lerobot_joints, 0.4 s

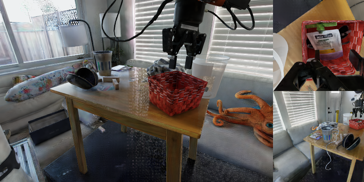R joints -4 -2 -18 -112 -5 104 -94, 475 -213 127, -14 -3 -99, -95 27 13, 58. Camera 102 -429 226, 62 68 -39, 73 -68 -2
{"j1.pos": -3.9, "j2.pos": -1.8, "j3.pos": -18.0, "j4.pos": -111.6, "j5.pos": -4.8, "j6.pos": 103.9, "j7.pos": -94.1, "grip.pos": 66}

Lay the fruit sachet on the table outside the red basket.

{"j1.pos": -4.8, "j2.pos": 0.5, "j3.pos": -18.9, "j4.pos": -108.4, "j5.pos": -5.7, "j6.pos": 102.6, "j7.pos": -100.3, "grip.pos": 66}
